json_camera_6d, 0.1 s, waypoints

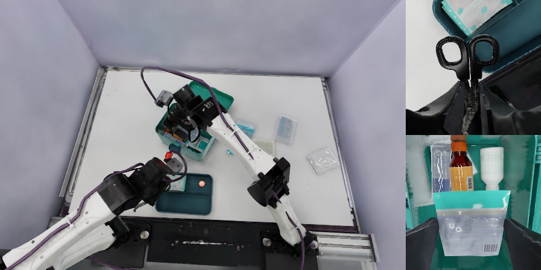R -67 -42 786, -44 1 90, 50 -83 25, 74. L -165 195 716, 18 13 98, 76 61 -22, 19. Camera 866, 0 -39 -92
{"right": {"position": [-0.067, -0.042, 0.786], "rotation": [-0.748, -0.560, -0.358, 0.499, -0.829, 0.254], "gripper": 0.074}, "left": {"position": [-0.165, 0.195, 0.716], "rotation": [0.627, -0.779, -0.010, 0.758, 0.613, -0.221], "gripper": 0.019}}

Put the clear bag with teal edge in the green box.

{"right": {"position": [-0.050, -0.014, 0.827], "rotation": [-0.802, -0.550, -0.232, 0.475, -0.823, 0.310], "gripper": 0.064}, "left": {"position": [-0.122, 0.205, 0.707], "rotation": [0.845, -0.506, -0.173, 0.427, 0.834, -0.350], "gripper": 0.005}}
